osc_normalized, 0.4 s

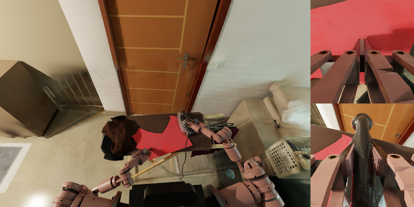R 558 -267 112, 78 29 -56, 34 -94 -1, 25. L 368 60 19, 58 -50 -64, -65 -76 0, 0. Camera -58 46 1129, 62 -4 -78, -7 -100 -1

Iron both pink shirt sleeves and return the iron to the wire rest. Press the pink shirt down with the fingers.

[-0.095, -0.025, -0.080, 0.017, -0.013, 0.013, 1.00, 0.001, -0.006, 0.005, -0.018, -0.014, -0.004, 1.00]
